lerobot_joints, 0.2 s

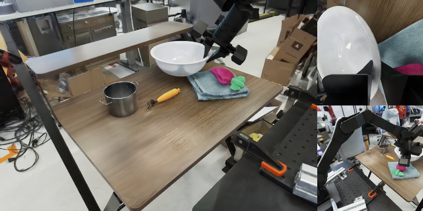R joints -12 136 103 -29 -10 55, 552 -89 86, 49 7 -87, -78 -42 -47, 7. Camera 138 465 380, 63 -52 -58, -65 -76 -3
{"j1.pos": -12.3, "j2.pos": 135.7, "j3.pos": 103.0, "j4.pos": -29.4, "j5.pos": -10.1, "j6.pos": 54.6, "grip.pos": 8}

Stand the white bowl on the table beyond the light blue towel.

{"j1.pos": -15.1, "j2.pos": 147.4, "j3.pos": 123.9, "j4.pos": -38.3, "j5.pos": -8.1, "j6.pos": 58.5, "grip.pos": 0}
